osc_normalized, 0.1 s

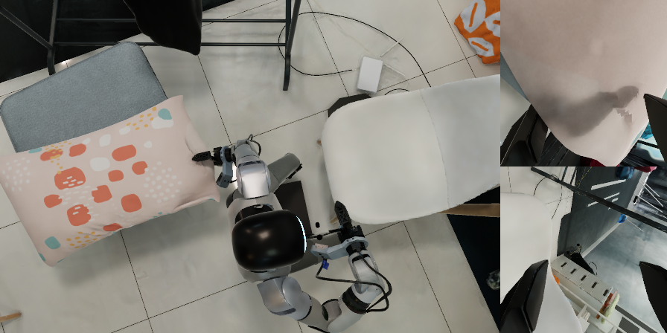R 213 18 780, 0 84 -54, -25 53 81, 78. L -150 295 460, -89 9 -44, -44 10 89, 77. Camera -34 14 1878, 3 16 -99, 98 -21 0

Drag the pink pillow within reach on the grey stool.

[0.000, 0.000, 0.000, 0.000, 0.000, 0.000, -1.00, 0.003, -0.004, 0.002, 0.002, -0.001, -0.003, -1.00]
